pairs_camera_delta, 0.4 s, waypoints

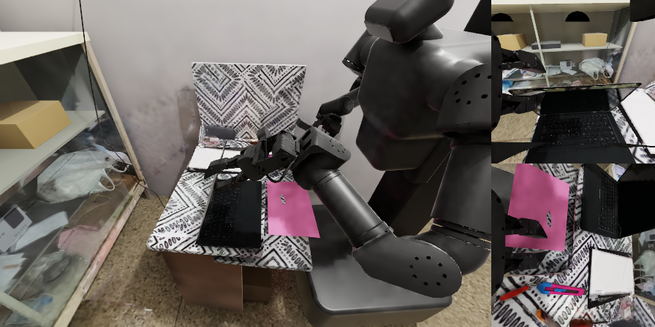R 216 11 993, -54 73 42, -6 -54 84, 30. L -97 51 623, -81 36 47, 56 71 43, 45. Camera 734, 0 -78 -62

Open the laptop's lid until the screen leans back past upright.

R: position x=+0 y=+0 z=+0 rotation rx=+0.0 ry=+0.0 rz=+0.0 grip=-1 | L: position x=-65 y=-10 z=-6 rotation rx=-0.1 ry=-0.5 rz=+0.0 grip=-1
